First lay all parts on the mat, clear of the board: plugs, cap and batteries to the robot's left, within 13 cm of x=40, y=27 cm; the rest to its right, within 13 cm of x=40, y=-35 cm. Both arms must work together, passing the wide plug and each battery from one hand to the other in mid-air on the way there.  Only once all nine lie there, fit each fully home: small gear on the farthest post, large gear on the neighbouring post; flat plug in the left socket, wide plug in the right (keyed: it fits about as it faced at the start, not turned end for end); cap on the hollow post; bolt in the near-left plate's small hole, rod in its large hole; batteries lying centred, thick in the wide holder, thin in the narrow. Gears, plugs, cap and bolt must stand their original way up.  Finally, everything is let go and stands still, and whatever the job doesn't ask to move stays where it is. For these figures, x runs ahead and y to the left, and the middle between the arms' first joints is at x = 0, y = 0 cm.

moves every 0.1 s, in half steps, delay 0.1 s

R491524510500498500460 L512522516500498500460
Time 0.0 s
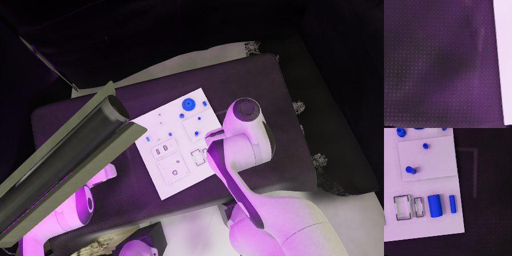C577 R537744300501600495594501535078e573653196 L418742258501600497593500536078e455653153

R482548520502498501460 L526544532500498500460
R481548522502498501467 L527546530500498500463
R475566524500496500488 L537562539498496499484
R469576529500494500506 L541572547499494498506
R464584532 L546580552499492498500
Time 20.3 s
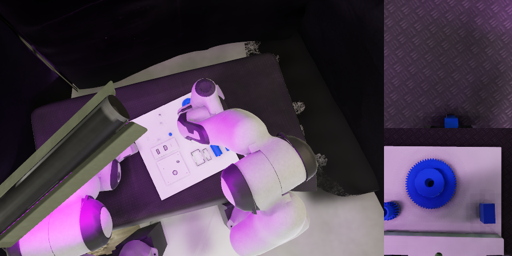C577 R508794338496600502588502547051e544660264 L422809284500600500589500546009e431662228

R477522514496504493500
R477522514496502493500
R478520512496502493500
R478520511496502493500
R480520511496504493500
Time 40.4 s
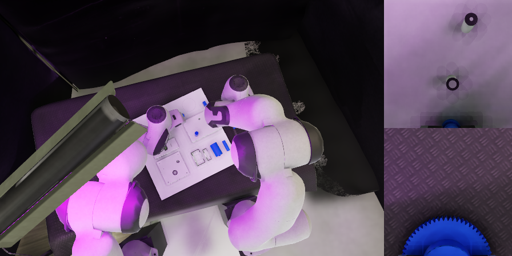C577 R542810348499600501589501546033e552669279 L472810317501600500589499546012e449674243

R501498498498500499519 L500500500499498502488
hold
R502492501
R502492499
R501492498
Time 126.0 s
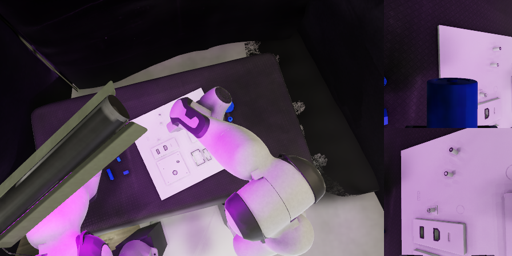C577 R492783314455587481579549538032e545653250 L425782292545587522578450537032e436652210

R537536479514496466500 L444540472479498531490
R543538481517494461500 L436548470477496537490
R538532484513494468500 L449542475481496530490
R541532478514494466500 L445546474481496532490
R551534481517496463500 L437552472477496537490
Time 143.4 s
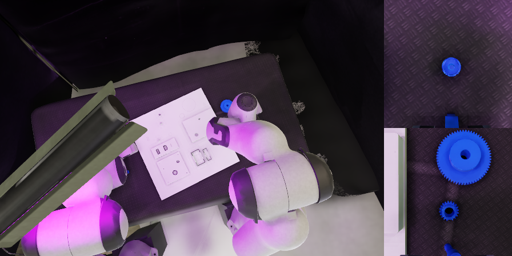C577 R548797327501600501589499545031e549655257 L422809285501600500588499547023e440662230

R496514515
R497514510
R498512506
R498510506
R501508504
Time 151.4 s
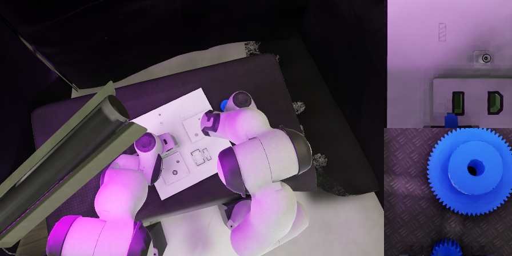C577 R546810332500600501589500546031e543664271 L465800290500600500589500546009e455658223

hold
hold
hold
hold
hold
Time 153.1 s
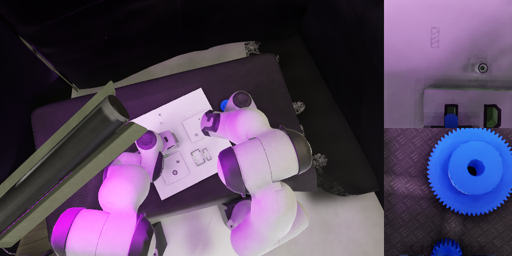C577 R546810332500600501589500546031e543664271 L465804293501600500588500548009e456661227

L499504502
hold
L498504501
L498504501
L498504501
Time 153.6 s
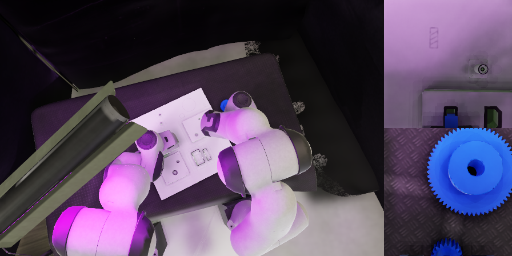C577 R546810332500600501589500546031e543664271 L465804293501600500588499547009e456661227

hold
hold
hold
L502502499
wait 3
L498502499
L498504499
hold
hold
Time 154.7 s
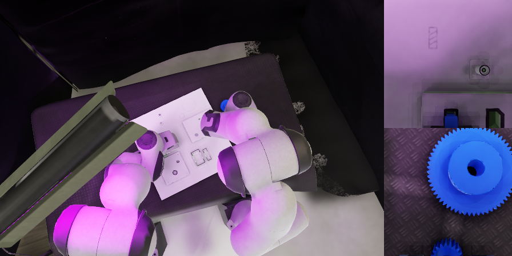C577 R546810332500600501589500546031e543664271 L465805293501600500588499547009e456662228

hold
L500502500
L500504500
L500506500
L500506500
L500504500
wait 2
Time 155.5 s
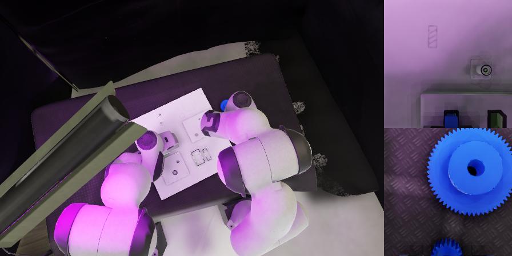C577 R546810332500600501589500546031e543664271 L465806293501600500588499547009e456662229

L500502500
L500506500
L500508500
L500508500
L500508500
L500506500
L500506500
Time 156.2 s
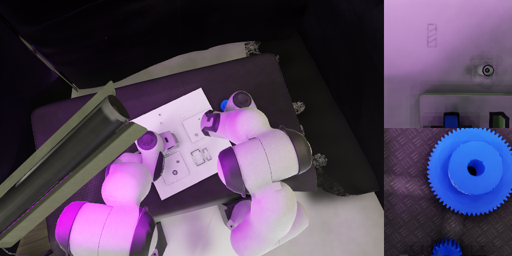C577 R546810332500600501589500546031e543664271 L465807293501600500588499547009e456663230

L500506500
L500506500
L500508500
L500508500
L500508500
L500508500
L500508500
L500508500
L500508500
L500508500
L500508500
R500500500500502500469 L500502500
R500500500500502500469 L500498500
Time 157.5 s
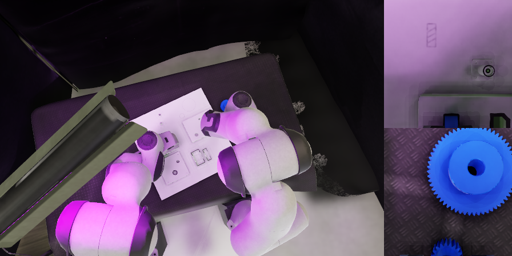C577 R546810332500600501589500546015e543664271 L465807293501600500588499547009e456663230

R500500500500502500485 L500498500500502500514
R500500500500500500486 L500498500500502500510
R500500500500500500486 L500498500500502500510
hold
L500494500
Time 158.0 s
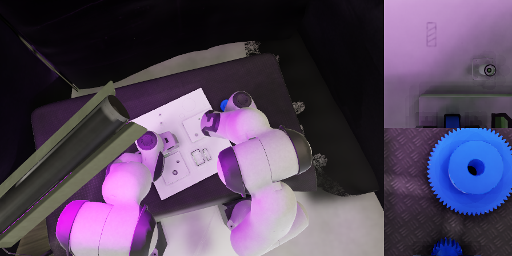C577 R546810332500600501589500546015e543664271 L465808293501600500589499546016e456663230

L500494500
L500494500
L500494500
L500494500
L501494498
R500480500 L501492498
R500460500 L501490498
R490432499 L499470498
R480412498 L499452498
R452420495 L496442493498506501511
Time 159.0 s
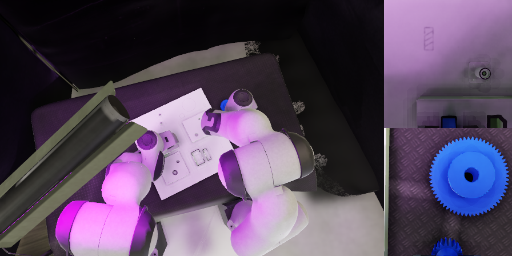C577 R545804333499600500588501547015e544661267 L465806295501600501589498546016e456662229

R428436490 L492440485498514501511
R418458488 L487444480497518503506
R412478488 L477456473497524503500
R413490492 L469466469497530503500
R414496497499504496490 L464474465495534503500
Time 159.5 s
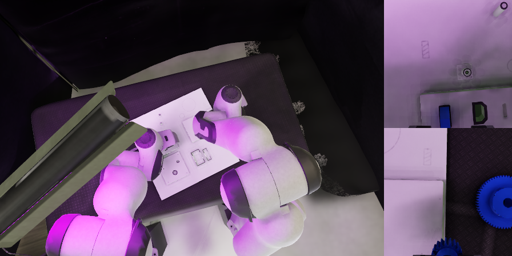C577 R529795331497600500588502547015e544657258 L465797294502600502594498535028e454658223

R439498504 L471482469495524503500
R436500507 L473484470495526503500
R431502510502502494490 L476486468497528503500
R416506512502502494490 L472488465497534503500
R433510510502502494490 L480490469498524501500
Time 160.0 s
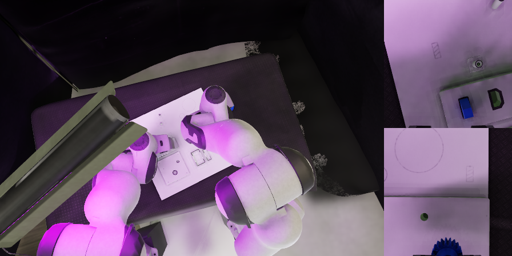C577 R515793330497600500588503546015e540657256 L459795291501600501598499518028e451656219

R428512511500502494490 L477490471498526501500
R426514512500502492490 L475490470498530501500
R413514513500502492490 L472492467498534501500
R432514514502502492490 L479492471498524501500
R428516513502502494490 L477494471498526501500
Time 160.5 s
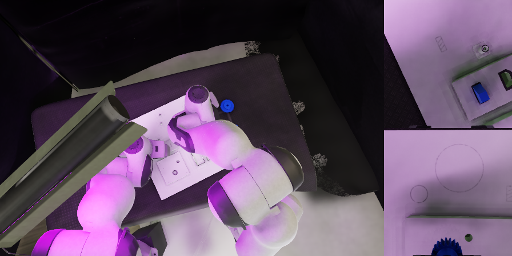C577 R501793329497600500588503547015e535658256 L455795288501600500600499501028e449655217

R423516514502502494490 L477494471499528502500
R413514515502502494490 L473494470499534502500
R432514514502502492490 L478494473499524502500
R428516513502502492490 L477494473499526502500
R423518514502502492490 L475494470499532502500
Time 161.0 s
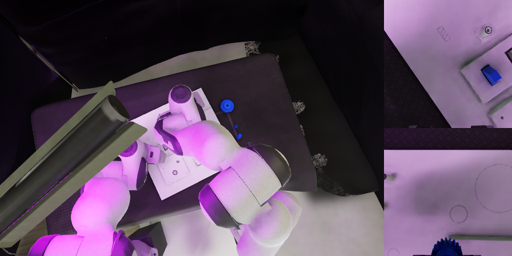C577 R487793329497600500588503547015e530661257 L451794285501600500599499485028e447654215

R419518515502502494490 L475494470499534502500
R411528514502502494490 L468496466501540502500
R409536514502502492490 L463496463501546502500
R421546515502502492490 L457496459502550501500
R433554517504502493490 L456496458502552501500
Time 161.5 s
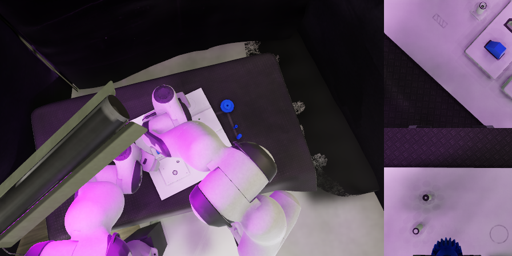C577 R472794329497600499588503547015e524665258 L445794281501600499592499460028e445653212

R458546517504502493490 L456496458502554501500
R476536518504502495490 L457498459502554501500
R489524518504502495490 L460500458502554501500
R493514517 L460502458502554501500
R494510515 L474502468500538500500
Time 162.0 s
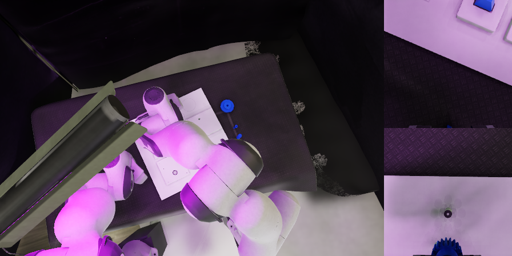C577 R468799329498600499588502547015e519669260 L435795275501600499572499431028e442652210

R494510513 L477502471500534500500
R497512512 L480504474502532501500
R498510508 L480506474502532501500
R500508506 L486504477502522501500
R501502504 L489504480500520500500
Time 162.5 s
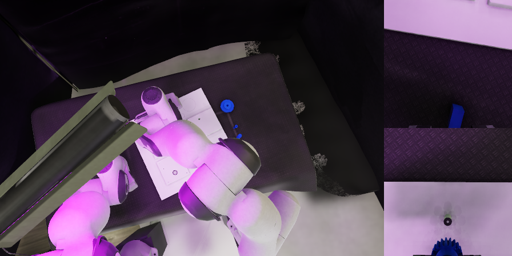C577 R467800331500600500589500546015e518670260 L431796271501600499557499418028e441652209

L490504483500518500500
L488504482502520501500
R502496501 L487506480502520501500
R502498499 L487508480500520500500
L491508481500516500500
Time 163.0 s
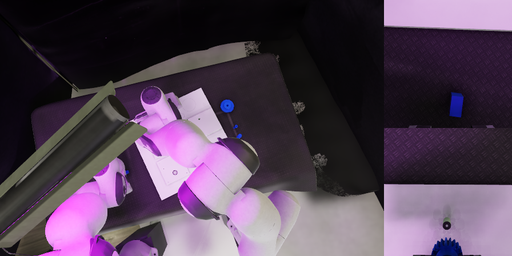C577 R467800331500600501589500546015e517671261 L428796269500600499546499411028e440652209

L496506486500510500500
L501504490
L502504492
L504504493
L502504492
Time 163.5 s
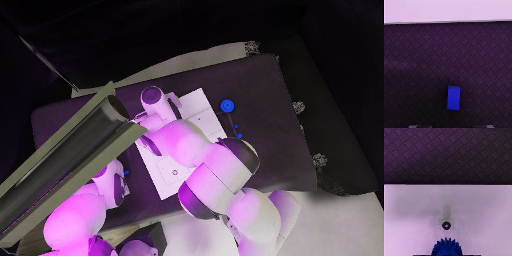C577 R467800331500600501589500546015e517671261 L427797269500600499543499409028e440652209

L502504492
L502502494
hold
hold
hold
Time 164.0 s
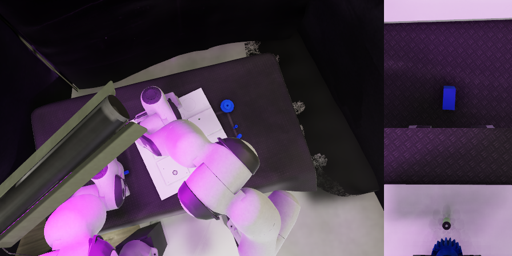C577 R467800331500600500589500546015e518671261 L427797268500600499542499409028e440652209

hold
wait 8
R492504512 L510514507500504500500
R487508523 L520530512500506500500
R484512527 L521544512500508500500
R484518527 L518556509498508501500
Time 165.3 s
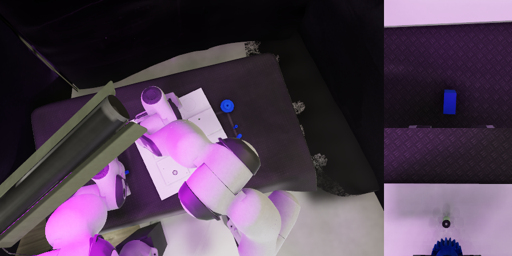C577 R467799331500600501589500546015e518671261 L429798268500600500541500409028e440652211

R487526525 L512558508498506501500
R488526520 L507548510
R489526518 L501542511
R487524515 L499538510
R488522513 L497534510
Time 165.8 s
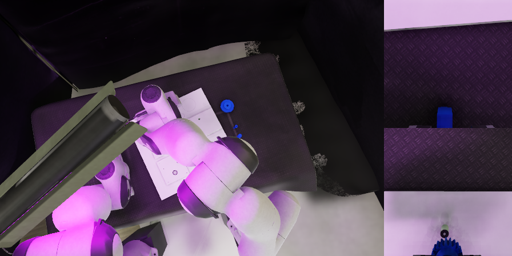C577 R467801333500600501589499546015e517672262 L431805268500600500538500408028e439655218

R488520513 L497532510
R488518513 L498526508
R488516513 L498520508
R488516513 L498516508
R489516511 L498514508
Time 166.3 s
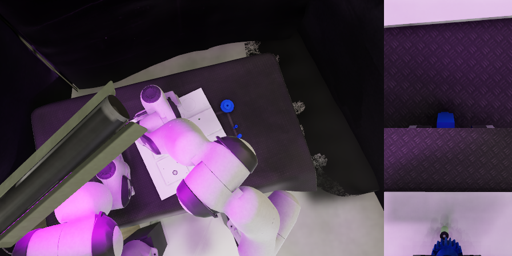C577 R466801333500600501589499546015e516673262 L431807268500600500538500408028e438657222

R491518510 L498512508
R492516506 L498512508
R495510505 L496512505
R496504501 L499510504
L499506502
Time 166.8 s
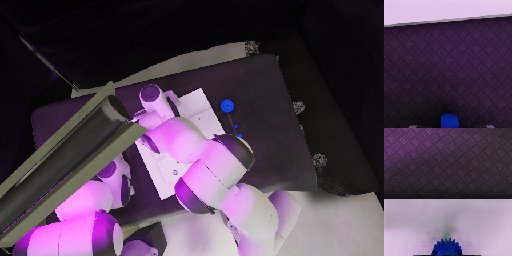C577 R465804335501600501589499546015e515675263 L431808269500600500537500407028e438658223

hold
R498500499
hold
hold
hold
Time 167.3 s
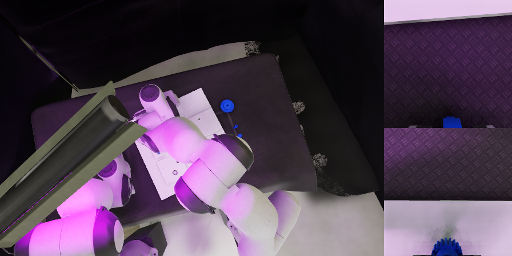C577 R465804335500600501589499546015e515675264 L431809269500600499538499408028e438659224

R500502500
R498504499
R498504499
hold
R500504500
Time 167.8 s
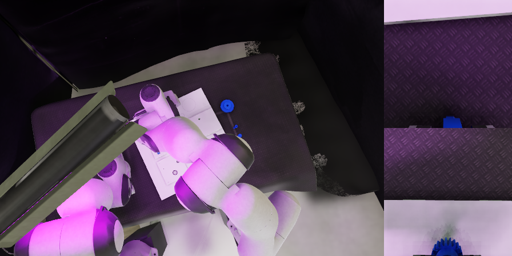C577 R465805334500600500589500546015e515675264 L431809269500600499538499408028e438659224

R500506500
R500506500
R499506502
R499504502
hold
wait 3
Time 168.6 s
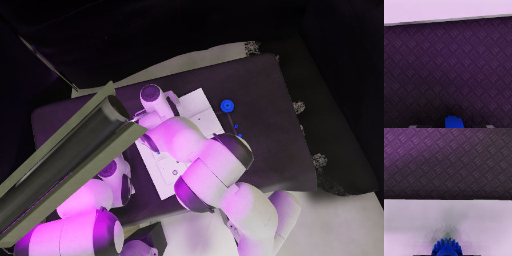C577 R465805334500600500589500546015e515675264 L431809270500600500538500408028e438658224

hold
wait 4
R500504500
R500506500
R500508500
R500510500
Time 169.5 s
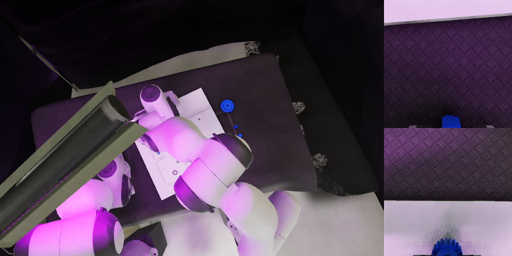C577 R465806334500600501589500546015e515676264 L431809269500600500538500408028e438658223

R500510500
R500512500
R499510502
R498510501
R498510501
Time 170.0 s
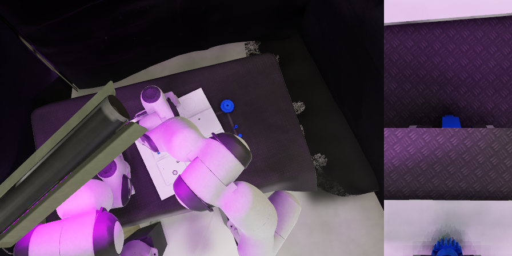C577 R465808334500600501589500546015e514677265 L431809269500600500538500408028e438658223

R499508502
R499508502
R499506502
R498506501
R498504501
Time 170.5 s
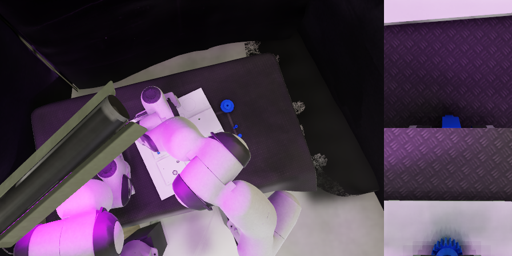C577 R465809334500600501589500546015e514677265 L431809269500600500538500408028e438658223

R498506501
R500508500
R500508500
R500508500
R500508500
R500508500
R500508500
R500508500
R500508500
R500508500
R500504500 L500500500500500500473
R500498500 L500500500500500500473
R500498500500500500514 L500500500500500500489
R500498500500500500510 L501504498498500499489
R500498500500500500510 L501504498498500499489
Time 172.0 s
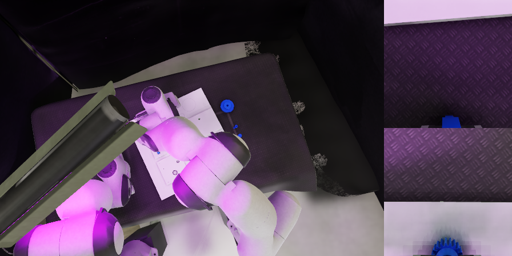C577 R465809334500600501589500546026e514678266 L431808269500600500538500408012e438658223

hold
R500496500
R499494502
R500496500
R500496500
R501496498
R501496498
R501494498 L499482502
R501490498 L499460502
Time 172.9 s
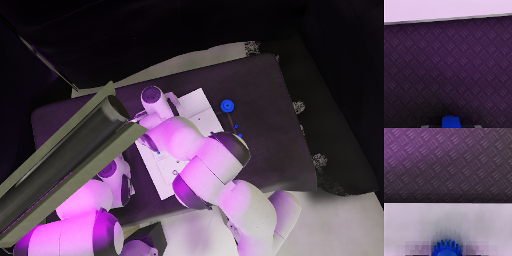C577 R465809335500600501589500546024e514677265 L431808269500600499538499408012e439657222

R501472498 L505438505502492501490
R501454498 L508416508502484501490
R515432498498500499527 L523418515504468501490
R532416497499500498527 L537428517504456501490
R566426494497500497514 L547446517502452501490
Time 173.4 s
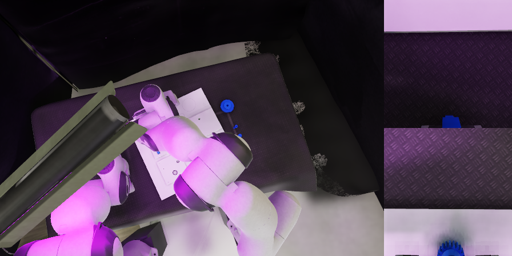C577 R464803336497600502589501546054e516675264 L432799272500600499549499413012e440654215

R595442493497500495500 L550464516502452501490
R605462490496498493500 L544474514502458501490
R613476488496498493500 L539482517500460500490
R611484488498498493500 L538484519500460500490
R610488487499498496500 L537484523500460500490
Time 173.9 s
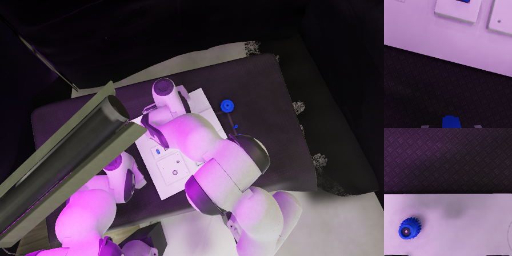C577 R479797338498600500589502545051e524668263 L439795275500600499570499428012e443652210

R609488489 L541486524502460501490
R610488491 L543488524502460501490
R608486493 L543490524500460500490
R608486493 L541494524500460500490
R606486492 L541496526500460500490
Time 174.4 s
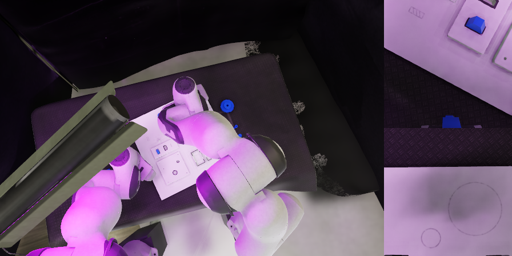C577 R498796339498600500589502545051e531664263 L446793278500600499585500447012e445652210

R604486492 L541498526500460500490
R605488490 L542500526500460500490
R605488490 L544502527500458500490
R602488491 L542502526498460499490
R602490491 L542504526498460499490
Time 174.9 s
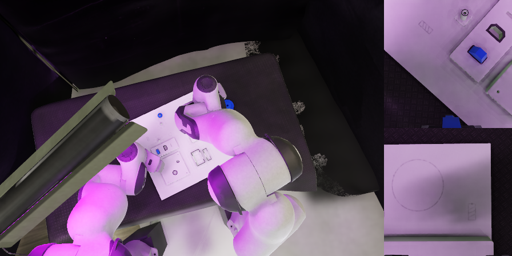C577 R516795340498600500589501545051e538661263 L453793282500600500595500469012e447652212

R602492491 L542504528498458499490
R600494491 L542504528500460500490
R600502491 L546504529500456500490
R598508492 L548506530500452500490
R579508491 L541506526498460499490
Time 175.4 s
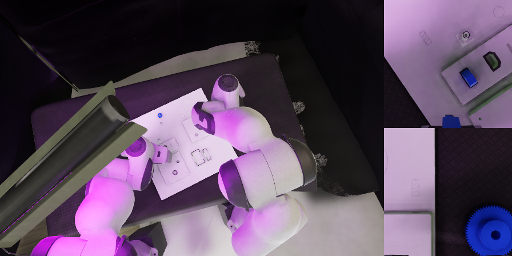C577 R534796342499600501589501545051e544659264 L460793286500600500600500494012e449654214

R571514491 L542510528498456499490
R560518492 L541512530500454500490
R544518492 L536512529500460500490
R527516491 L534518526500462500490
R513512491 L530522525498462499490
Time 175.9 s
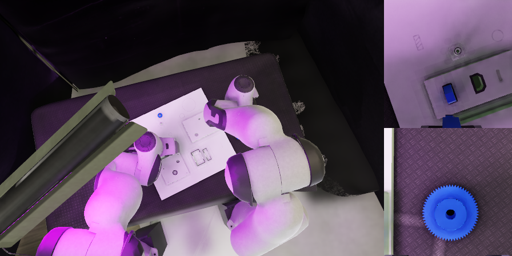C577 R545797342499600501589501546051e548659266 L466794290500600500599500517012e452655218

R502510492 L527524522498462499490
R500510492 L521520520501470498490
R500510492 L518518517501474498490
R500510492 L516518517501476498490
R500508494 L516518517502476501490
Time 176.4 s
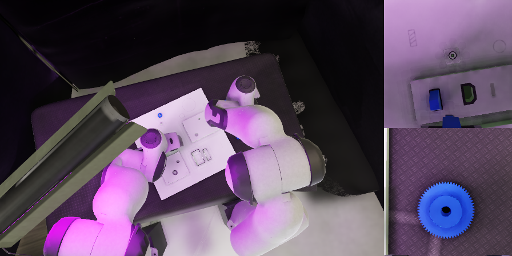C577 R546798341499600501589501546051e548660266 L470797292501600498594500533012e454658222

R499506496 L516518517502476501490
L516518517502476501490
L514516516504480499490
L510512515504486499490
L509508513504490499490
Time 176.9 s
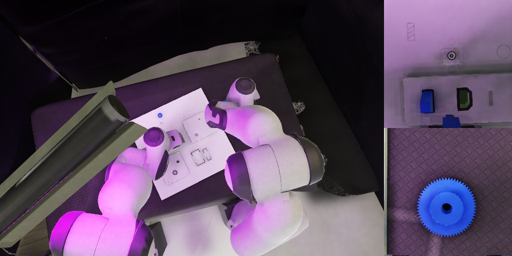C577 R546799341499600501589501546051e548660266 L472800293500600498590501543012e456659224

L507504512504492499490
L505502512504492499490
L505502512504494499490
L506502510504494499490
L506502508504496499490
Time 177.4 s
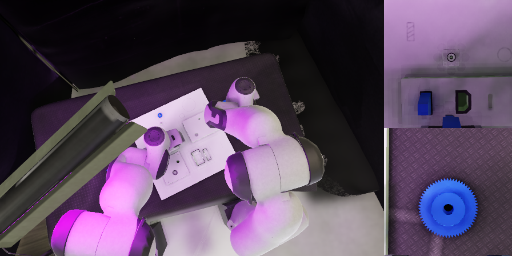C577 R546799341499600501589501546051e547660266 L472800294500600498589500545012e456660225

L505502505
L501502502
hold
hold
hold
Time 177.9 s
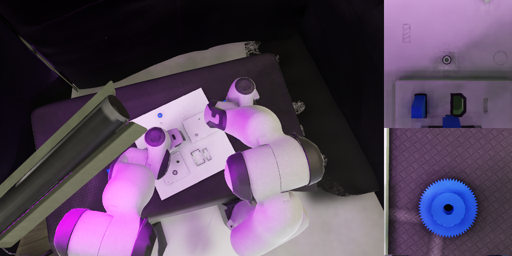C577 R546799341499600501589500546051e547661267 L472800295501600500589500546012e457660226

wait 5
R491510518 L504504509
R482520536 L505508520
R477536544 L505514520
R477550544 L504518516
R480556536 L503520511
R486548527 L502516507
R492542521 L503512505
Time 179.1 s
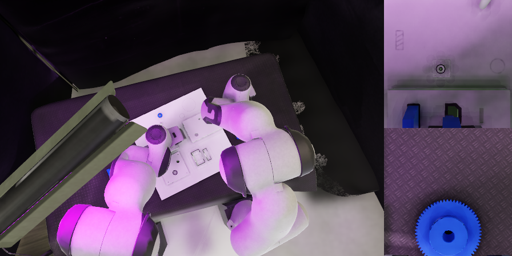C577 R542804346500600501589500546051e544664272 L473802297500600500589500546012e458662228

R496536515 L501508502
R499532512 L501506502
R499530512 L501506502
R497522510 L501506502
R497516510 L501504502
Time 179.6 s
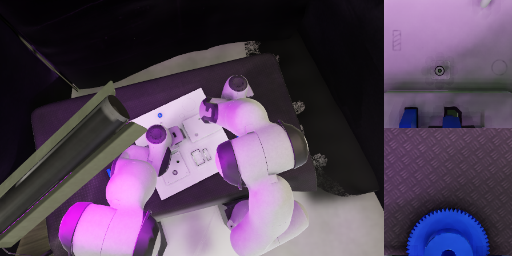C577 R542809347500600501589499546051e543668275 L473803298500600500589500546012e458663229

R495510509 L502504501
R495508509
R495506509
R496508507 L502504501
R498506508 L502506501
